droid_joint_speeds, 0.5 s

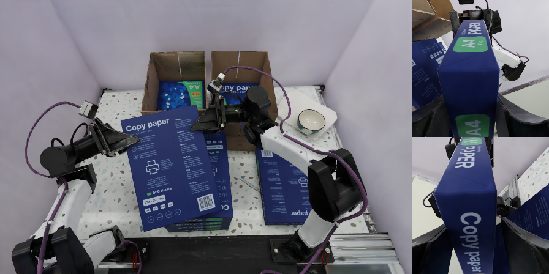R joints 28 101 71 39 -68 74, 291 47 315, -11 99 6, 40 10 -91, 61. L joints 19 65 33 66 80 -97, 250 203 324, 46 -88 10, -42 -12 90, 48. Camera -80 -1 851, 54 1 -84, 0 -100 -2

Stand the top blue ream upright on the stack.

[0.00, 0.00, 0.00, 0.01, 0.00, 0.01, 0.75, 0.00, 0.01, 0.00, 0.00, 0.00, 0.00, 0.92]
